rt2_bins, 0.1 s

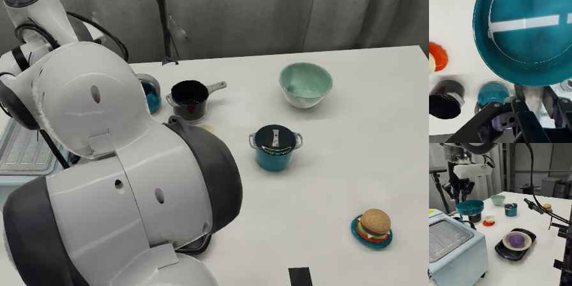R 676 225 274, 28 -2 -96, 10 99 1, 27. Camera -26 -22 938, 63 -5 -77, -8 -100 -1

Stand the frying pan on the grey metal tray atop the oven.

0 129 140 129 128 128 129 255
